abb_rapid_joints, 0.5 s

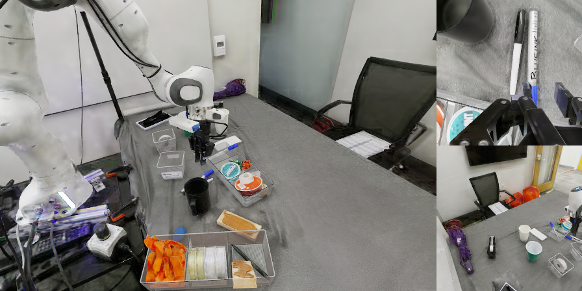R joints -7 20 1 -132 -19 139 -6, 466 -76 89, -22 -18 -96, -26 96 -12, 30. Camera 260 -731 621, 33 75 -57, 89 -44 -7
MoveAbsJ [-7.0,19.9,1.5,-131.7,-18.8,139.1,-6.2], vmax, fine, tool0;
g_MoveTo 29.6;

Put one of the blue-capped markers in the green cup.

MoveAbsJ [-6.8,28.6,-0.2,-130.5,-21.9,146.4,-4.1], vmax, fine, tool0;
g_MoveTo 29.9;
